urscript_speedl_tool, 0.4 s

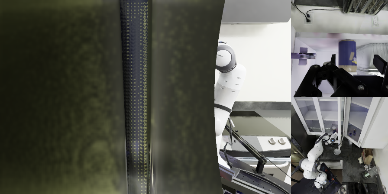R -268 233 1011, -87 50 -1, 2 0 -100, 80. Camera 785, 0 34 94, 100 0 0

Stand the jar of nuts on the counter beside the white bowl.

speedl(in_tool([0.000, -0.002, 0.001, 0.00, 0.00, 0.00]), a=5)
rq_move(24)
